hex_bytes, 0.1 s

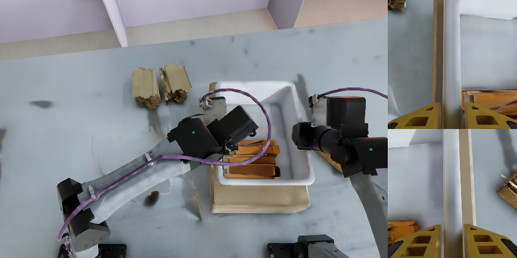R 287 620 301, -7 81 58, 100 9 -2, 15. L 61 617 297, 17 80 58, 98 -19 -1, 15. Camera 858, -1 89 45, 100 1 0

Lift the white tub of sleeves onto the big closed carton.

8007FE809800800800FFF800800800800800800FFF
